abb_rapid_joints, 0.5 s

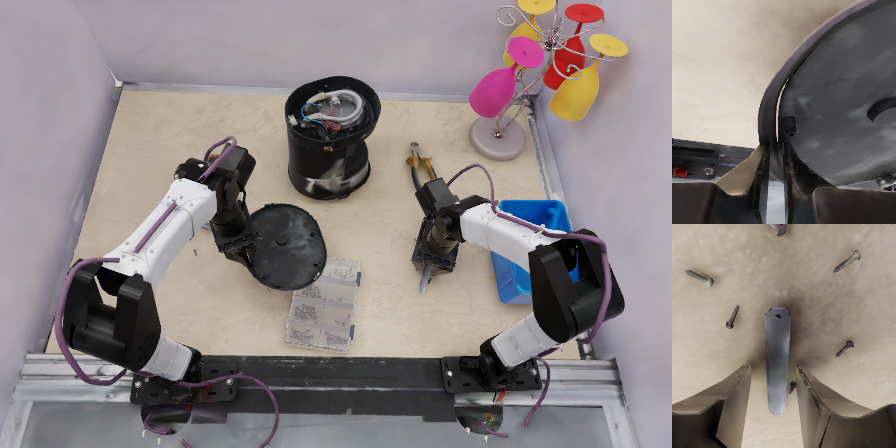R joints 22 91 49 -40 7 42, 234 -204 15, 17 -5 -98, -34 -94 -1, 34. L joints -21 87 68 -68 5 -41, 219 182 119, 5 -9 -99, 33 -94 10, 8. Camera -146 61 956, 46 -6 -88, -4 -100 5
T_ROB_R: MoveAbsJ [21.8,91.1,48.8,-40.0,6.6,41.7], vmax, fine, tool0;
T_ROB_R: g_MoveTo 34.3;
T_ROB_L: MoveAbsJ [-20.5,86.6,68.3,-67.6,4.5,-41.4], vmax, fine, tool0;
T_ROB_L: g_MoveTo 8.0;

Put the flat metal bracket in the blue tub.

T_ROB_R: MoveAbsJ [21.9,91.9,49.0,-40.2,6.9,41.9], vmax, fine, tool0;
T_ROB_R: g_MoveTo 33.3;
T_ROB_L: MoveAbsJ [-40.4,91.0,64.6,-59.7,7.5,-35.1], vmax, fine, tool0;
T_ROB_L: g_MoveTo 0.0;
